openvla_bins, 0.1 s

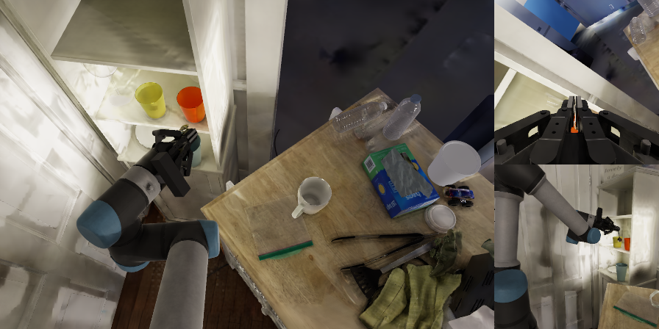R -132 -65 768, 45 -62 64, 40 78 47, 2. Camera 997, 0 -45 -89

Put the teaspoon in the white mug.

150 132 128 123 132 122 0
